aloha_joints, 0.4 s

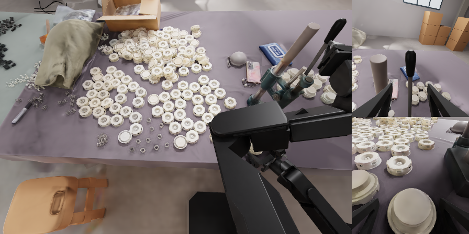R joints 4 5 30 -98 -2 2 22, 380 23 22, 79 51 -34, 55 -84 1, 89. L joints 68 -3 -66 99 30 67 -53, 555 -61 416, 96 -26 -13, -24 -96 14, 52. Camera 191 357 699, 44 5 -90, 5 -100 -3
[1.191, -0.059, -1.158, 1.726, 0.522, 1.167, -0.920, 0.52, 0.070, 0.079, 0.527, -1.709, -0.030, 0.042, 0.379, 0.89]

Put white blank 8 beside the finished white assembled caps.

[1.191, -0.059, -1.158, 1.726, 0.521, 1.167, -0.920, 0.52, 0.078, 0.082, 0.524, -1.753, -0.036, 0.043, 0.420, 0.90]
